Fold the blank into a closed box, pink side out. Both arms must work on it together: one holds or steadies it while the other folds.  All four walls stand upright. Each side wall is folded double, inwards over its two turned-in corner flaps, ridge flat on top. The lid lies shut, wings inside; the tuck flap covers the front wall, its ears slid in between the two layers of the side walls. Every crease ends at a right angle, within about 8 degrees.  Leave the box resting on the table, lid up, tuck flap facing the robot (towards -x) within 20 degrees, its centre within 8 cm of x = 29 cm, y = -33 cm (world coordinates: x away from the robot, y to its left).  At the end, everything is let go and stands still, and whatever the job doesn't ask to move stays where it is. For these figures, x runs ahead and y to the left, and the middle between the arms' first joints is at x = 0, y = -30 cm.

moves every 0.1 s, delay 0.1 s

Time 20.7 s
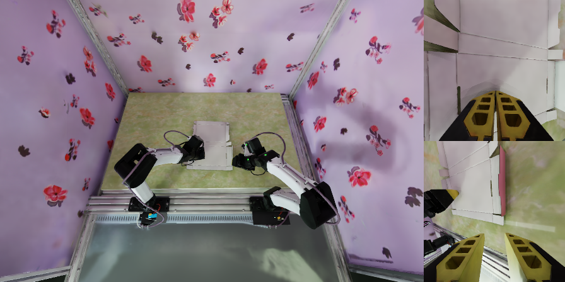C560 R534724341449584520585552496029 L489740364536584540592462497000

R493515497499497506500 L498504498
R493509500500497505500 L498504498
R493507502500498504500 L498504498
R494507502500498504500 L498504497
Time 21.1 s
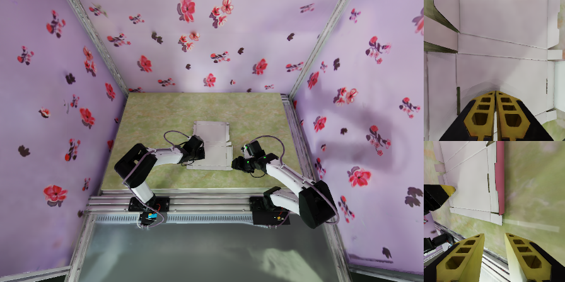C560 R534728340447583519584555496029 L490740364536584540592462497000

R495509500500498503500 L498504498
R495510499499498503500 L498504498
R495509499499498503500 L498504497
R495509500499498503500 L498504497
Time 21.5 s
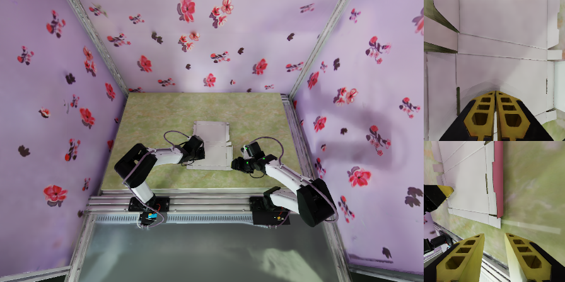C560 R533731340446582520583555496029 L490740364536584540592462497000

R495508499499498503500 L498504497
R495505499499498503500 L498504497
R495502499499498503500 L498504497
R495501499499498503500 L498504497
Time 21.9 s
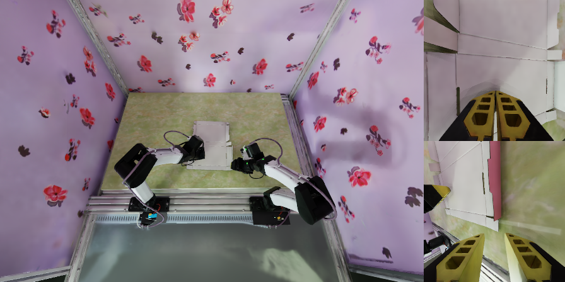C560 R533733340446582520583555497029 L490740364536584541592462497000

R496501498498498502500 L498504497
R497501497498498502500 L498504497
R498500498 L498504497
L498504497
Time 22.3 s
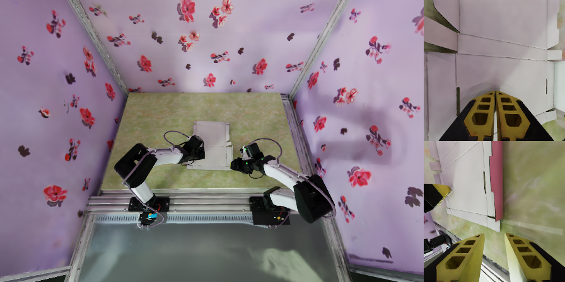C560 R532733340445581519582557497029 L490740364536584541592462497000

L498504497
L498504497
L498504497
R500503500 L498504497
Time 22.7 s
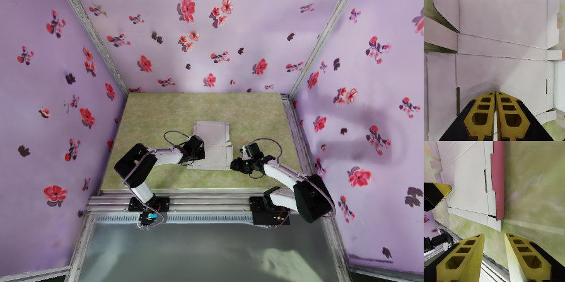C560 R532733340444581518582558497029 L490740364536584541592462497000

R499505500 L498504497
R499507500 L498504497
R499508499 L498504497
R498508499 L498504497
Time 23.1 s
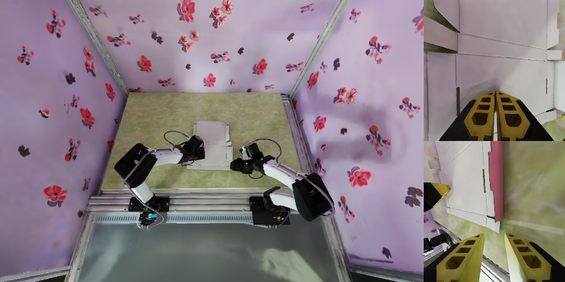C560 R532735340444581518582557497029 L490740364536584541592462497000

R498508499 L498504497
R498508500 L498504497
R498508500 L498504497
R497508500501499500500 L498504497
